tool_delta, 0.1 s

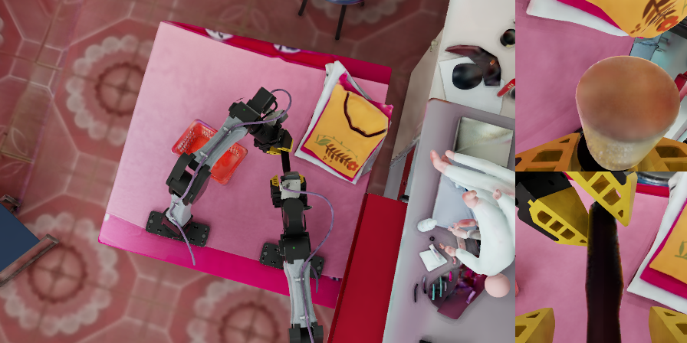R 88 1797 315, -8 42 90, 100 0 9, 51. L 83 1802 404, 67 65 -37, 71 -70 6, 27. Camera 1957, 0 98 18, 100 0 0

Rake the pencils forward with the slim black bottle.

R495501507499497502499 L500500500500500500493
